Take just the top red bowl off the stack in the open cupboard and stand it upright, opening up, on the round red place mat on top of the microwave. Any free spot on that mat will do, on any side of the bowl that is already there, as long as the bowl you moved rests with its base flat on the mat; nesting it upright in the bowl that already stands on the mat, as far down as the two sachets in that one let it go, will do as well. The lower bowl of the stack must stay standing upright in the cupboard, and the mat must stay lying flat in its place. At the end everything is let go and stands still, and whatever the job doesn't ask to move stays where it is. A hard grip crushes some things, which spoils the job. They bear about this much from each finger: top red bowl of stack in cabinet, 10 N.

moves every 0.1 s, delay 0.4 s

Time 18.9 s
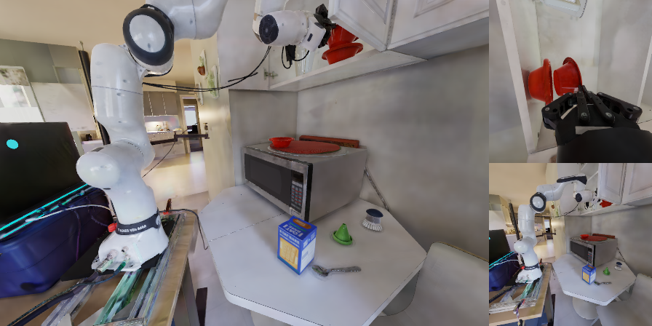C516 R596418434583476550479403489005e441455376

R508497499
R507497500
R506497500
R505496500
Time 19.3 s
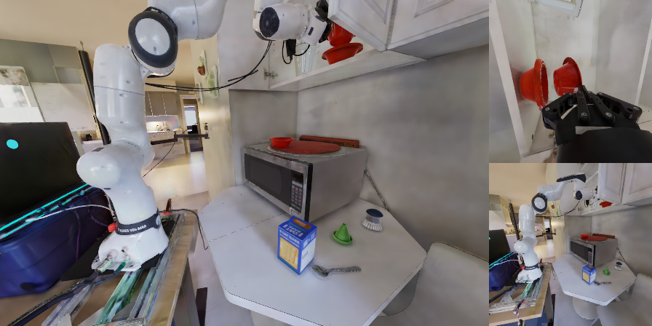C516 R597414435583476550479403489005e443456377

R504497500
R503498500
R501500499
hold
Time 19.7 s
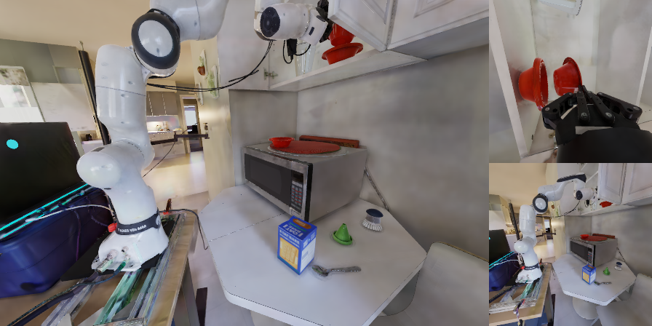C516 R598414435583476550479403488005e444456377

hold
hold
hold
R494500497
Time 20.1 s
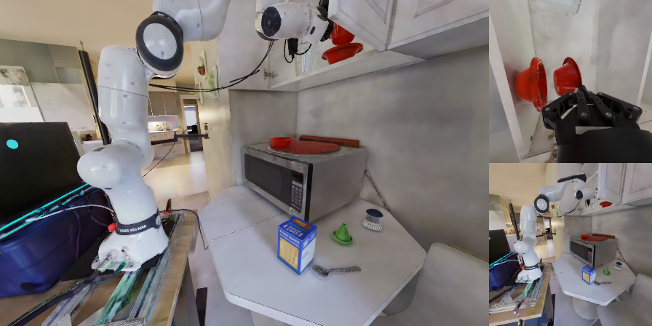C516 R599413435584476549480403487005e446457378

R490500495
R478500489
R466501482
R454502476
R447503472
R447504474
R446507473
R445510474
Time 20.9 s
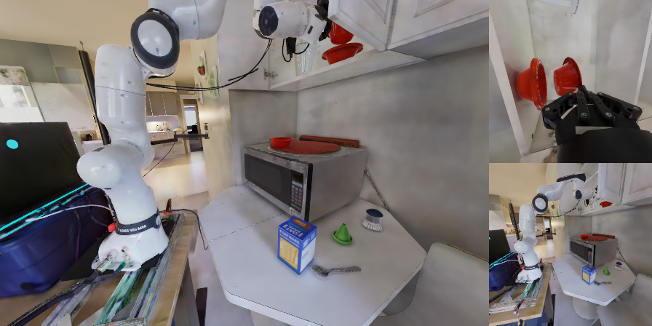C516 R596412433584476548480403486005e442455377

R449511475
R448513474
R446515474
R451515477
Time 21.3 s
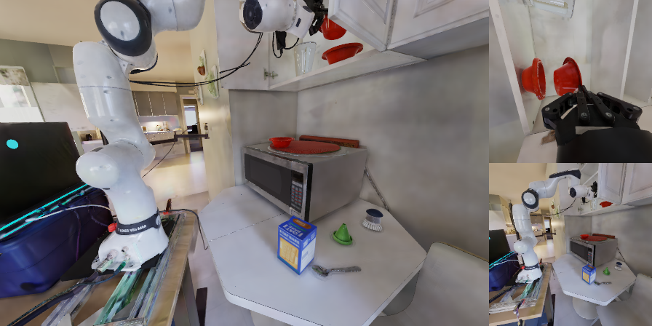C516 R584410427585476548480403487005e428451373

R451521477
R451526477
R457527480
R460534481501497499496
